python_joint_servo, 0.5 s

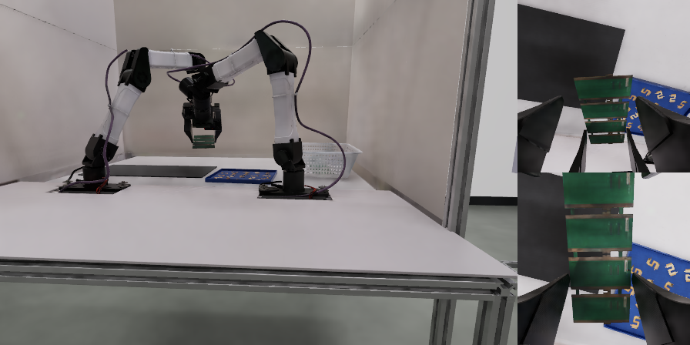R joints 64 96 74 -33 36 39, 250 26 139, 73 17 -66, 23 -97 0, 79. L joints -38 120 125 -79 -15 -47, 355 58 180, 36 5 -93, 20 -98 2, 95. Camera -890 -273 226, 98 8 -18, 8 -100 0
right.servo_j([1.114, 1.675, 1.294, -0.568, 0.626, 0.681])
right.gripper.move(0.079)
left.servo_j([-0.656, 2.087, 2.174, -1.384, -0.263, -0.825])
left.gripper.move(0.095)

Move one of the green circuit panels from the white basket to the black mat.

right.servo_j([1.139, 1.733, 1.326, -0.583, 0.699, 0.704])
right.gripper.move(0.073)
left.servo_j([-0.656, 2.087, 2.174, -1.383, -0.263, -0.825])
